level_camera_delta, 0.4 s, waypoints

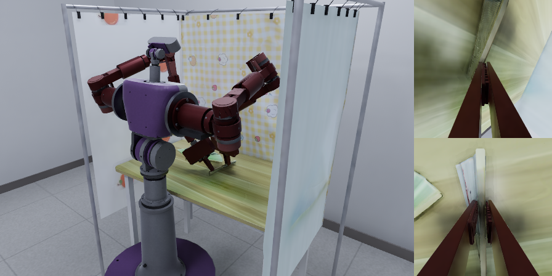R 115 710 1552, 18 97 16, 67 0 -74, 10. L 24 706 1467, 57 79 -21, 75 -61 -27, 0. Camera 741, 0 34 94, 100 0 0

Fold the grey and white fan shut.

R519501471500532500495 L497502500500500502500
